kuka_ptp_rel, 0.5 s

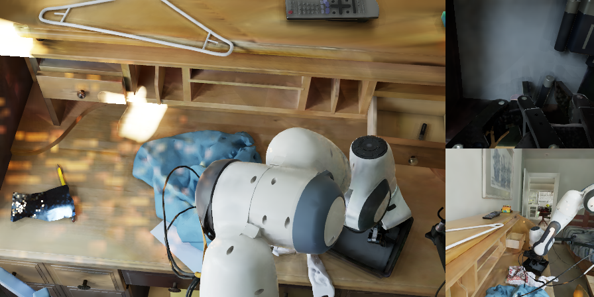R joints 17 34 -34 -125 6 158 80, 532 -219 19, -3 -27 -96, 100 -10 0, 29. Camera -188 -26 1352, 54 14 -83, 26 -97 0

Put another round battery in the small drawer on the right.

PTP_REL {A1 0.23, A2 0.24, A3 -0.21, A4 0.19, A5 0.47, A6 -0.08, A7 -0.33}
GRIP(28.4)
